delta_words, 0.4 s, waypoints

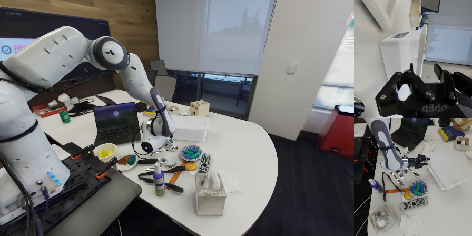R -36 528 879, 36 20 91, 4 -98 20, 55. Camera 654, -1 46 89, 100 2 0

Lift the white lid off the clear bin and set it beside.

R right 6 down 9 away 1 tipaway 0 open 1
